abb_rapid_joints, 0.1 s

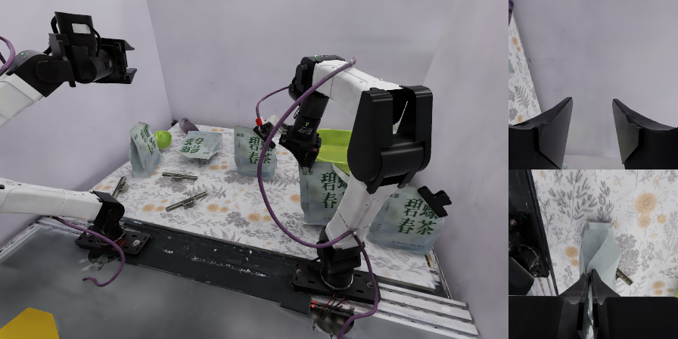R joints 25 80 81 -88 -13 -61, 191 -205 202, -5 21 -98, 100 -5 -6, 1. L joints -28 44 71 -35 -47 -90, 253 284 443, 93 34 -9, 12 -7 99, 47. Camera -365 -186 576, 80 17 -57, 20 -98 -1
T_ROB_R: MoveAbsJ [25.2,80.0,81.2,-87.9,-13.1,-60.9], vmax, fine, tool0;
T_ROB_R: g_MoveTo 0.7;
T_ROB_L: MoveAbsJ [-27.9,44.4,71.3,-35.1,-47.2,-89.8], vmax, fine, tool0;
T_ROB_L: g_MoveTo 47.4;

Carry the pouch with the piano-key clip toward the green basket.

T_ROB_R: MoveAbsJ [23.9,79.1,80.2,-86.6,-15.1,-62.7], vmax, fine, tool0;
T_ROB_R: g_MoveTo 0.0;
T_ROB_L: MoveAbsJ [-28.2,44.3,71.1,-35.0,-47.2,-89.8], vmax, fine, tool0;
T_ROB_L: g_MoveTo 48.0;
